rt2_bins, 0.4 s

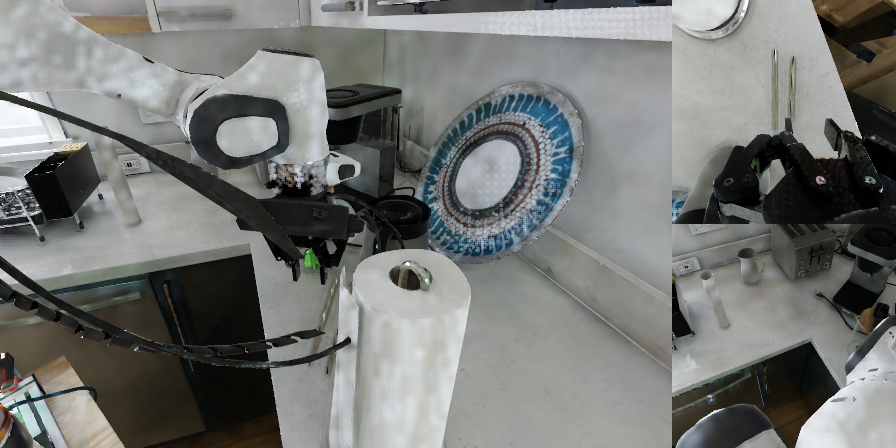R 469 -227 135, 2 -1 -100, -47 88 -1, 45. Camera 145 -569 514, 65 56 -51, 64 -76 -2

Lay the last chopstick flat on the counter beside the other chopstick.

1 128 128 128 128 128 128 126
